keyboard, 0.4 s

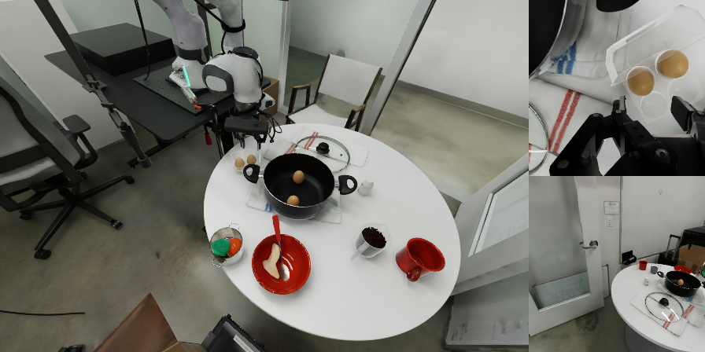R -48 531 622, 0 100 1, -99 0 17, 53. Camera 631, 1 75 66, 100 -1 0

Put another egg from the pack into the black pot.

> a1 f2
